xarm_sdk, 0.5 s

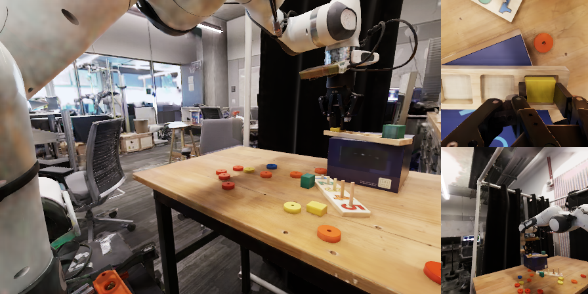R 764 -28 152, 1 -2 -100, 31 95 -2, 32. Camera 65 -305 231, 63 75 -20, 76 -65 -3
arm.set_servo_cartesian([764.2, -28.1, 151.9, -179.0, 0.6, 162.1])
arm.set_gripper_position(325)

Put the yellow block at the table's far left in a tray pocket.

arm.set_servo_cartesian([766.4, -26.1, 147.8, -179.3, 1.7, 162.2])
arm.set_gripper_position(2)
